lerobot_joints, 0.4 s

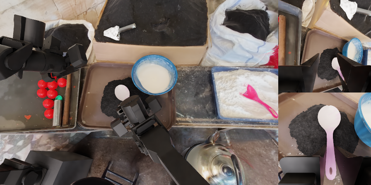R joints 49 111 67 -7 6 -6, 330 45 41, 48 41 -77, 76 -64 14, 12. L joints 0 91 72 -40 17 -34, 396 261 155, 50 -29 -81, 35 -79 50, 40. Camera 176 -31 628, 36 11 -92, 29 -96 0
{"right_j1.pos": 49.0, "right_j2.pos": 111.4, "right_j3.pos": 67.4, "right_j4.pos": -6.9, "right_j5.pos": 5.8, "right_j6.pos": -5.8, "right_grip.pos": 14, "left_j1.pos": 0.2, "left_j2.pos": 90.7, "left_j3.pos": 72.5, "left_j4.pos": -40.1, "left_j5.pos": 16.9, "left_j6.pos": -33.6, "left_grip.pos": 46}

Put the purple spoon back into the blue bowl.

{"right_j1.pos": 49.1, "right_j2.pos": 108.1, "right_j3.pos": 71.5, "right_j4.pos": -14.3, "right_j5.pos": 5.8, "right_j6.pos": -5.7, "right_grip.pos": 0, "left_j1.pos": 0.2, "left_j2.pos": 90.7, "left_j3.pos": 72.5, "left_j4.pos": -40.1, "left_j5.pos": 16.9, "left_j6.pos": -33.6, "left_grip.pos": 47}
